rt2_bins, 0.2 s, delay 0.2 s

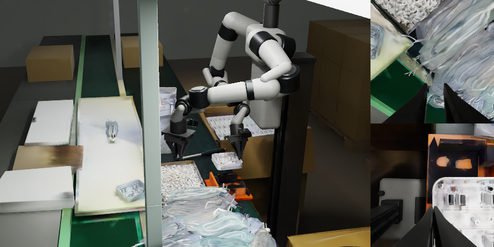R 133 143 113, 0 47 -88, 100 2 1, 2. L 421 336 242, 0 0 -100, -76 64 0, 19. Camera 679 1745 944, -18 -91 -38, -98 20 0

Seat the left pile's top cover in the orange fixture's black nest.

0 126 131 125 128 127 126 255 128 128 128 128 128 128 200
